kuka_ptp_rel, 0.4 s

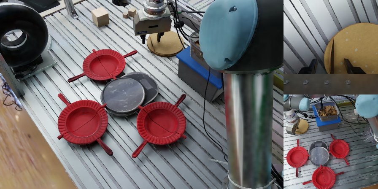R joints -21 -55 71 -107 -90 8, 709 -155 30, 0 0 -100, -49 -87 0, 56. Camera 141 399 729, 44 -39 -81, -65 -76 2

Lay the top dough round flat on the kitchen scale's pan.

PTP_REL {A1 0.00, A2 0.02, A3 -0.12, A4 0.07, A5 0.01, A6 0.00}
